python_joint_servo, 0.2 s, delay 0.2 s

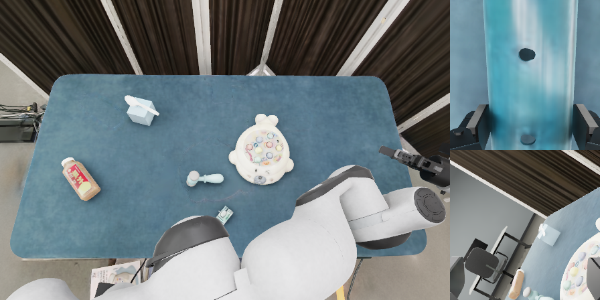R joints -41 37 -7 -103 69 68 -130, 509 -444 235, 30 95 -1, 48 -16 -87, 85. L joints -58 52 -6 -76 5 128 -41, 335 -415 53, -1 -2 -100, -94 -35 2, 56. Camera 219 -11 852, 35 2 -93, 12 -99 2
right.servo_j([-0.722, 0.642, -0.124, -1.791, 1.201, 1.194, -2.263])
right.gripper.move(0.085)
left.servo_j([-1.019, 0.907, -0.109, -1.320, 0.089, 2.233, -0.709])
left.gripper.move(0.056)

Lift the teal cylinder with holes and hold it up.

left.servo_j([-0.810, 0.676, -0.241, -1.677, -0.105, 2.453, -0.528])
left.gripper.move(0.039)
